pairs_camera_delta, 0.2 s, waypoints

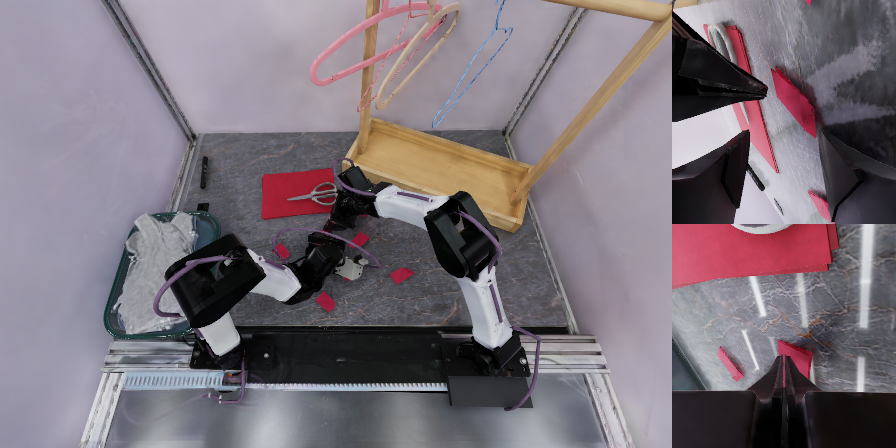R -25 4 951, -50 17 85, 81 43 39, 0. L -48 52 920, 23 -41 88, -8 89 44, 54. Camera 857, -3 -49 -87

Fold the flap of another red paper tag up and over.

R: position x=+0 y=+0 z=+3 rotation rx=+0.5 ry=+0.0 rz=+0.4 | L: position x=+2 y=+0 z=+3 rotation rx=-1.5 ry=-0.2 rz=+1.8 grip=-20
